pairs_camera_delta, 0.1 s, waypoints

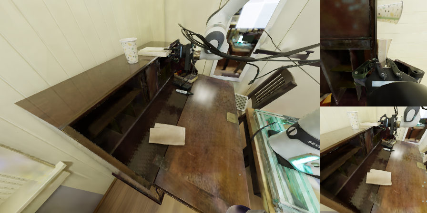R 39 -364 651, -93 -19 33, -9 -74 -67, 25. Camera 454, -5 -72 -69

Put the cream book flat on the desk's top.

position x=-7 y=+1 z=+10 rotation rx=+0.4 ry=+0.1 rz=-0.3 grip=-25
